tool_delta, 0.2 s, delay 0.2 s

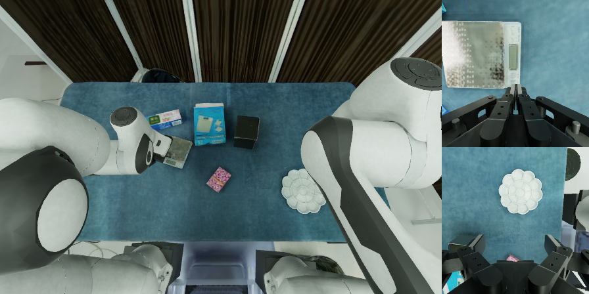R 257 552 198, 0 100 0, -4 0 -100, 85. L -252 821 295, 0 100 1, -30 1 -95, 1. Camera 870, 0 92 38, 100 0 0

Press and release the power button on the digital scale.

L502497512499500500499
